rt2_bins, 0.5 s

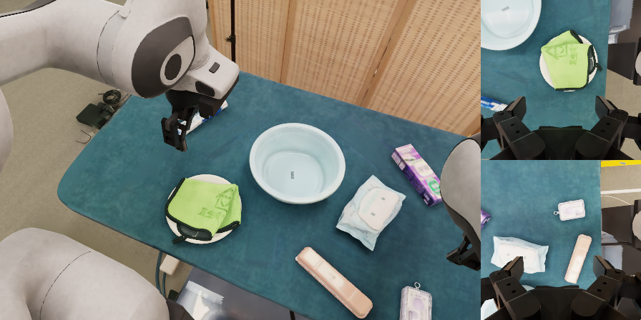R 329 -252 310, 0 -2 -100, -100 7 -1, 85. L 338 252 314, 0 3 -100, -100 2 0, 85. Camera 6 -4 823, 50 23 -83, 41 -91 0

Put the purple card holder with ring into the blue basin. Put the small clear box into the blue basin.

0 112 104 76 130 127 31 0 193 186 91 126 128 90 0
